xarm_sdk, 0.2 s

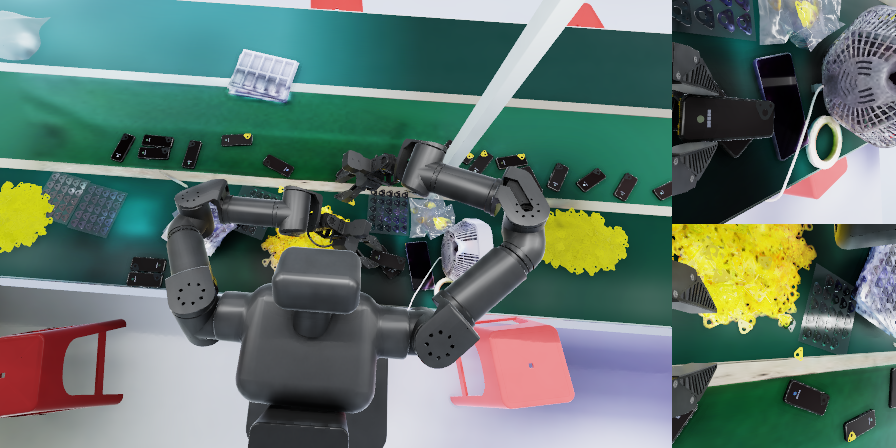R 431 -30 127, 0 57 -82, 100 0 1, 49. L 233 -165 57, -15 -70 -70, -98 18 4, 46. Camera -15 -39 1178, 30 1 -96, 8 -100 1
right.set_servo_cartesian([430.7, -30.0, 127.3, 179.6, -35.0, 90.5])
right.set_gripper_position(387)
left.set_servo_cartesian([233.5, -164.7, 56.6, 177.1, -45.7, -98.3])
left.set_gripper_position(365)

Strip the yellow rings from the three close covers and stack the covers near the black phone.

right.set_servo_cartesian([430.8, -30.0, 127.3, 179.7, -35.0, 90.5])
right.set_gripper_position(395)
left.set_servo_cartesian([233.9, -164.7, 45.0, 177.0, -45.6, -98.4])
left.set_gripper_position(0)
